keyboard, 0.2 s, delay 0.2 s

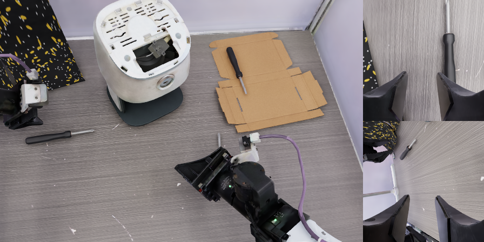R 58 728 267, -57 42 70, 50 86 -11, 33. L -311 787 434, 67 70 26, 18 18 -97, 41. Camera 866, 6 88 47, 100 -7 0

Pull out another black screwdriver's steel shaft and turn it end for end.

R> a25 r2 s38 i2 e1 j8 z2
